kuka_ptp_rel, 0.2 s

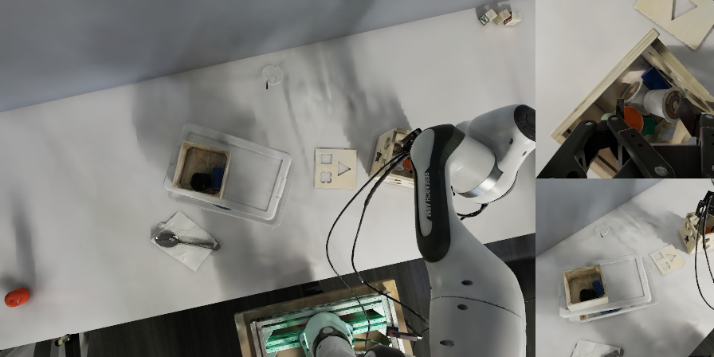R joints -20 19 -15 -100 12 110 31, 521 -313 132, -5 16 -99, 94 34 0, 60. Camera 519 84 963, 4 0 -100, -21 -98 -1

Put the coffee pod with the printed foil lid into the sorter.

PTP_REL {A1 -0.07, A2 -0.64, A3 -0.27, A4 2.01, A5 -0.20, A6 -2.54, A7 0.10}
GRIP(72.3)
